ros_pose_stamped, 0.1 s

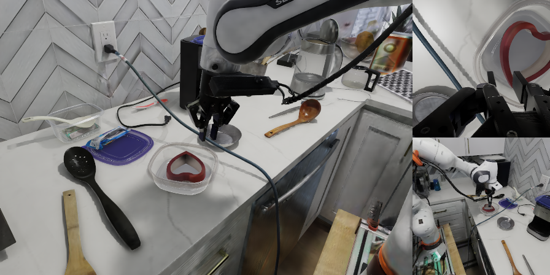R 475 27 115, 6 8 -100, 47 88 10, 26. Camera 159 509 468, 47 -70 -53, -81 -58 6
pose: {position: {x: 0.4755, y: 0.0268, z: 0.1148}, orientation: {x: 0.242, y: 0.969, z: 0.045, w: 0.017}}
gripper: {position: 0.0265}

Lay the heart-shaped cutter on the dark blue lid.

pose: {position: {x: 0.4712, y: 0.0349, z: 0.1176}, orientation: {x: 0.251, y: 0.968, z: 0.017, w: 0.004}}
gripper: {position: 0.0267}
